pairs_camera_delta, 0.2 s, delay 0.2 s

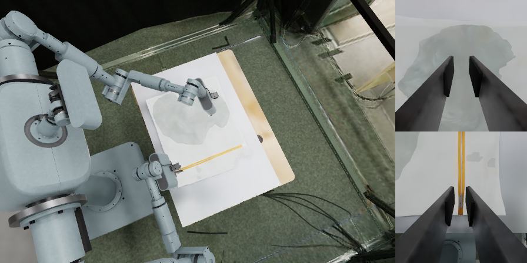R -90 181 1127, 39 10 91, 38 89 -26, 18. L 68 -134 1190, 27 16 95, 37 89 -26, 25. Camera 1168, -1 -28 -96

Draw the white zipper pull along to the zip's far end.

R: position x=+0 y=+2 z=+3 rotation rx=+0.2 ry=-0.1 rz=-0.1 grip=-1 | L: position x=+1 y=+1 z=+1 rotation rx=+0.0 ry=+0.1 rz=+0.0 grip=-1
